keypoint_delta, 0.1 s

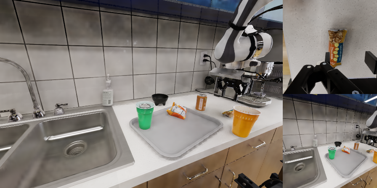R 488 212 617, 16 98 12, -47 -3 88, 62. Camera 332, 0 30 95, 100 0 0

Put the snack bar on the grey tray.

R527522522489498487510503487
